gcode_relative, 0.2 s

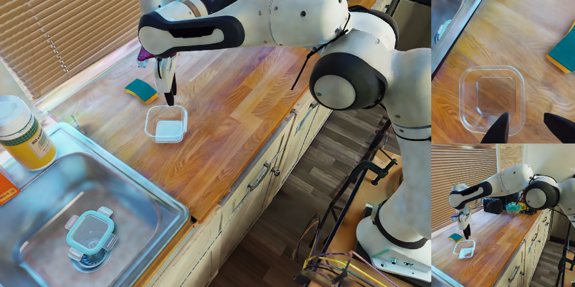R 700 -56 276, -13 15 -98, 42 -89 -19, 51. Camera 282 473 984, 26 -50 -82, -89 -46 0

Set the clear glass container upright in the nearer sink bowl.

G91 G1 X-0.4 Y-0.5 Z0.0 A0.1 B0.0 C-0.3 S50.0
